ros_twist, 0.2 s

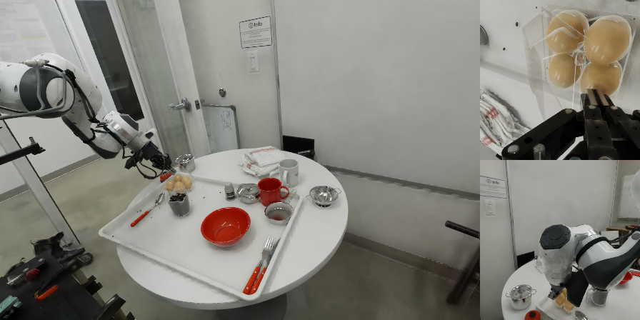R 690 271 94, 32 -45 -84, -7 87 -49, 1. Camera 139 -559 585, 70 55 -46, 56 -82 -14

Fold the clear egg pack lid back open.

twist: {linear: {x: 0.016, y: -0.137, z: 0.085}, angular: {x: 0.63, y: 0.29, z: -0.08}}
gripper: {position: 0.000}
